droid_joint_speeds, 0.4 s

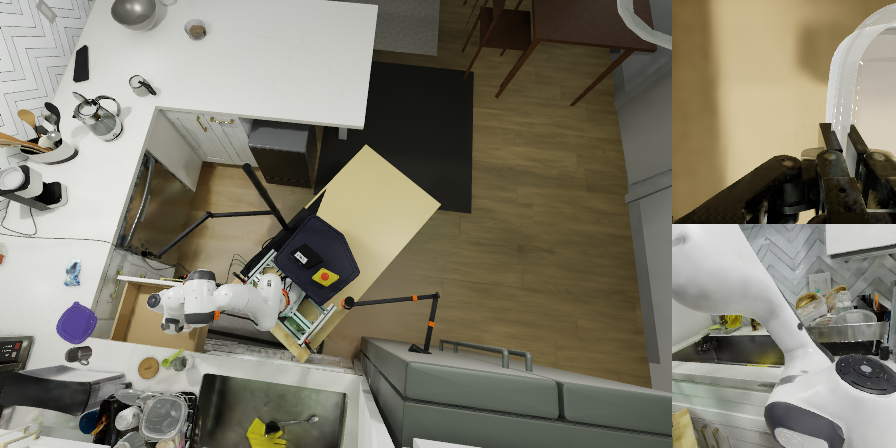R joints -52 25 8 -131 11 158 0, 383 -369 -144, 9 5 -99, 81 58 10, 9. Camera -145 292 1781, -21 -19 -96, -68 74 0

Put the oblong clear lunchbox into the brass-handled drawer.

[0.01, 0.00, -0.01, 0.00, 0.01, 0.00, 0.00, 1.00]
